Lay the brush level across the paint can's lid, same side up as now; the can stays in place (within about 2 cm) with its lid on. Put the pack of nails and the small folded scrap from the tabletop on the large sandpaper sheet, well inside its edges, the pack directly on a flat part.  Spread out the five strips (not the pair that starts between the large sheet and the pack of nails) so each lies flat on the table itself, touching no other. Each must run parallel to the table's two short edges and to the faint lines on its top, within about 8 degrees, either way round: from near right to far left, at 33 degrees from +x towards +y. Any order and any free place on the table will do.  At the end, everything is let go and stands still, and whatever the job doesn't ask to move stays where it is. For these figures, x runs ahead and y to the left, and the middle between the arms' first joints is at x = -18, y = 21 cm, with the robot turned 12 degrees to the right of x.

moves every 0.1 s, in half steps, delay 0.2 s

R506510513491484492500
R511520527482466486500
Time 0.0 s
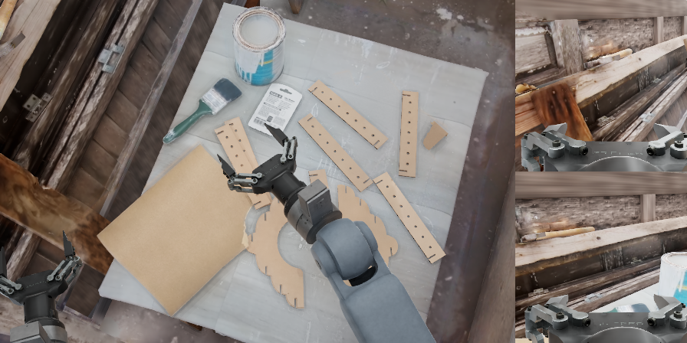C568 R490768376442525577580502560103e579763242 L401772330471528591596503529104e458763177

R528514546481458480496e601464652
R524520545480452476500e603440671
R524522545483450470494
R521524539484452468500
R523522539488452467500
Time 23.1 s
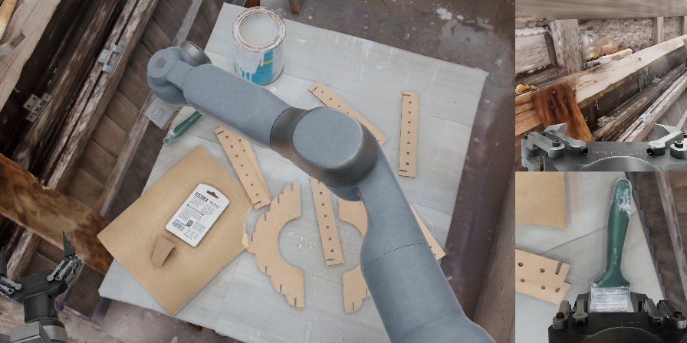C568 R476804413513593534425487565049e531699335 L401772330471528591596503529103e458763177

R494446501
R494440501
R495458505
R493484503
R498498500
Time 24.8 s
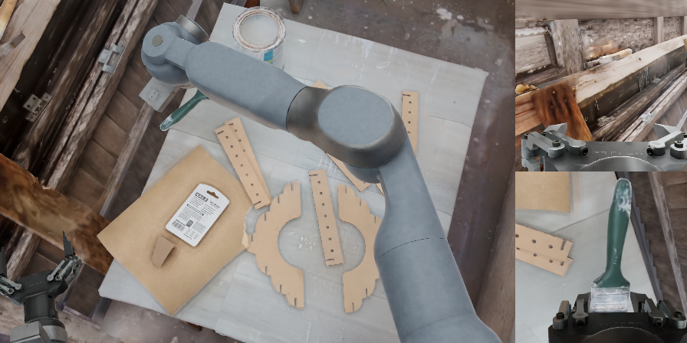C568 R476788413513593534424487564049e537691338 L401772330471528591596503529103e458763177

R508400514502486500490
R534420543502486500490
R556446568500484502490
R575476584500488500490
R575490586502490500490
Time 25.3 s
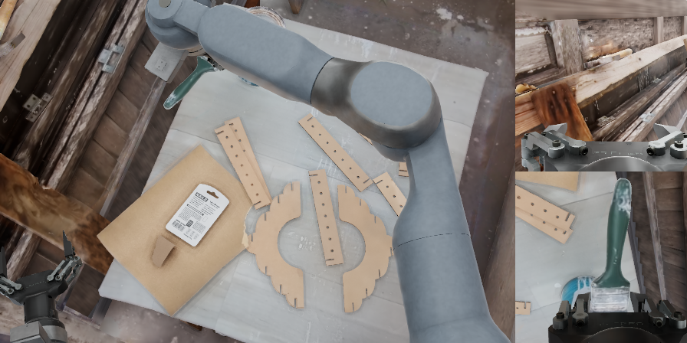C568 R480765418508593535416487553049e545678340 L401772330471528591596503529103e458763177

R565502572502490500490
R567508566500494498490
R554516555500496498490
R544520547502496500490
R531530528
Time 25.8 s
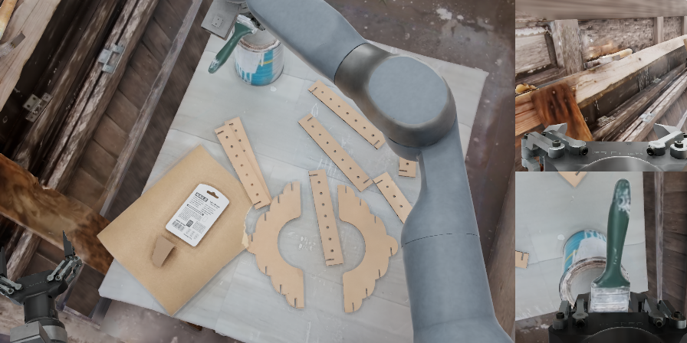C568 R496764436504593536411487544049e549679340 L401772330471528591596503529103e458763177

R521534518
R505530505
R504522503
R504510503500500498520
R504504501500500498520
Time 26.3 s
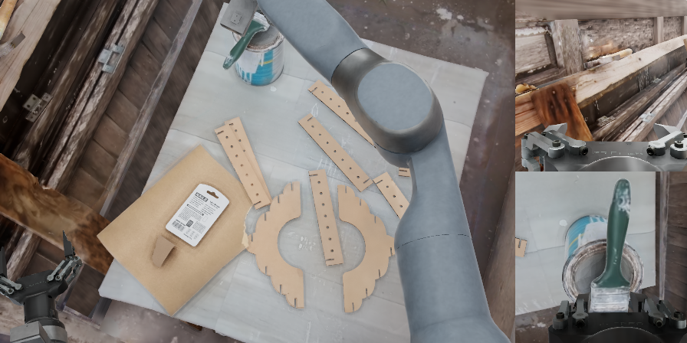C568 R501770442503593536411486543049e547683340 L401772330471528591596503529103e458763177

R502502500500500498515
hold
hold
hold
hold
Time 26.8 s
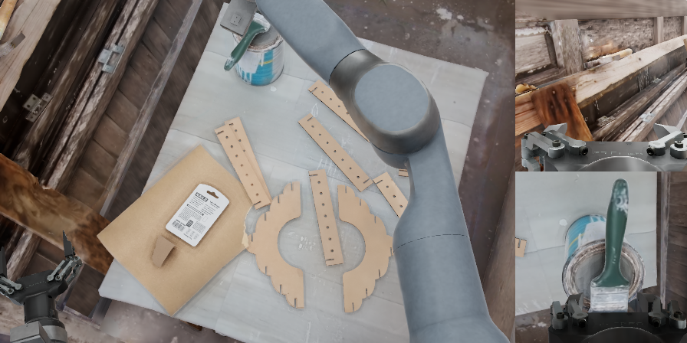C568 R501771442504593536411487543067e547683340 L401772330471528591596503529103e458763177

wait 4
R500482500
R500464500
R505440495500492502500
R515432487497486504500
R544462464492470500493
R562498443490454500493
R576532435488446498490
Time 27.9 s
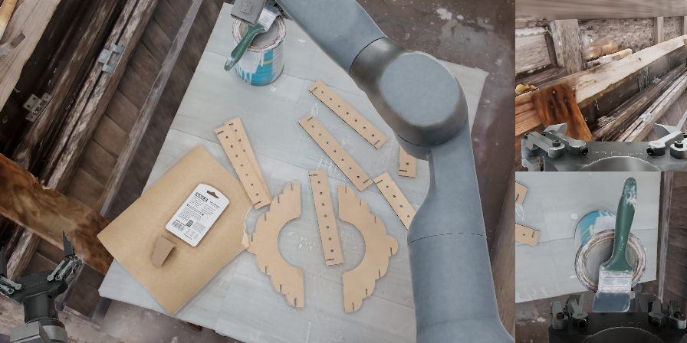C568 R506761439501594535407488536066e555678340 L401772330471528591596503529104e458763177

R568544436486444497494
R557552440487442495494
R559554446487444493500
R582552445488434488500e362338485
R631552444487426483500e401388485
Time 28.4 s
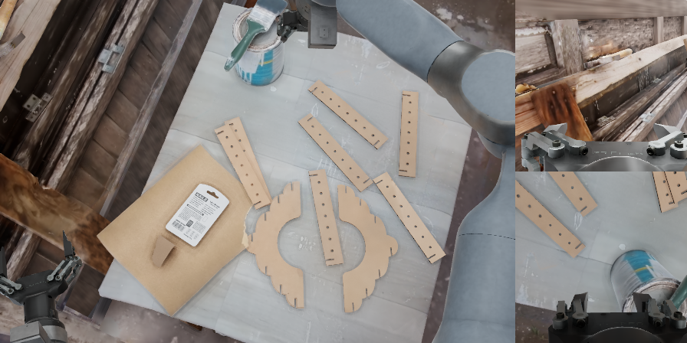C568 R518770426489597523401490494055e575670337 L401772330471528591596503529104e458763177

R669550439488424477500e443430487
R663556426484420477500e469460492
R632560418483432480500e487484495
R600558426487450485500
R554540453493472493500
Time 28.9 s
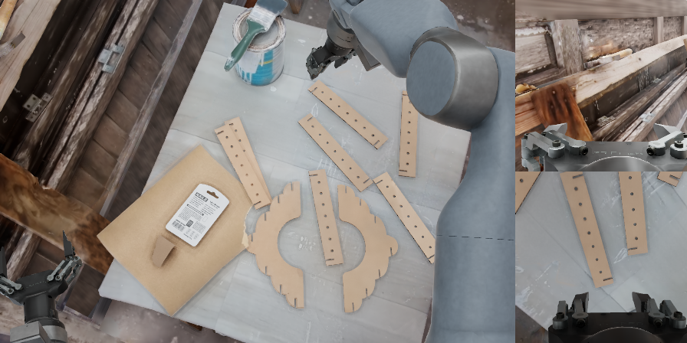C568 R536784415490599512416498445054e562655336 L401772330471528591596503529104e458763177

R528528471498482498500
R516516483498492500500
R504506489
hold
hold
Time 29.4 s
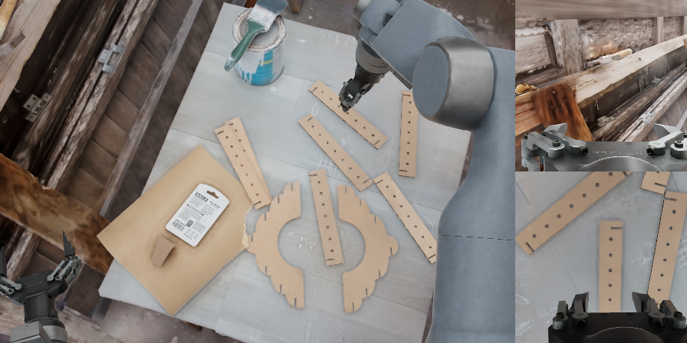C568 R549792406494600506430500429054e562655337 L401772330471528591596503529104e458763177

R496518499
R496538499
R494550497
R494550499500502500500
R493540503
R493534503
